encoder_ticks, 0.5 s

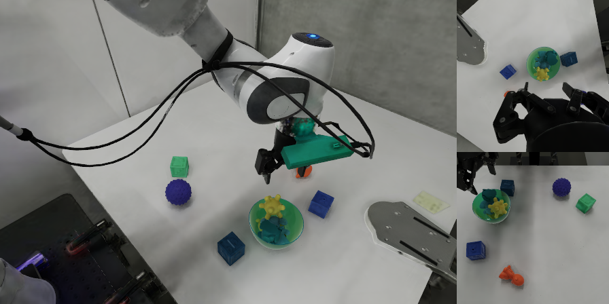R joints -13 28 -5 -112 3 140 -78, 587 -189 220, 0 0 -100, -86 51 0, 87. Camera 177 -398 722, 52 51 -68, 70 -72 0
1902,2365,1989,768,2084,3638,1158,87

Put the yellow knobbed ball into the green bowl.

done
